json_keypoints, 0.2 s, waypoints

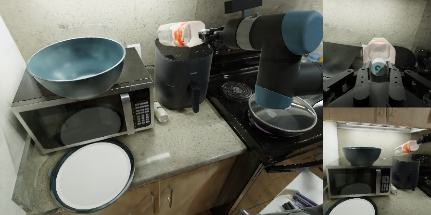R 531 -37 463, 94 -14 -32, -13 -99 6, 28. Camera 124 418 683, 61 -42 -67, -57 -82 0
{"arm": {"points": [418.7, -20.4, 501.5, 534.1, -13.6, 461.4, 527.9, -61.0, 464.0]}}

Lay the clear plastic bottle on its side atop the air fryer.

{"arm": {"points": [477.7, -74.4, 386.3, 596.3, -95.1, 382.5, 591.2, -114.5, 382.9]}}
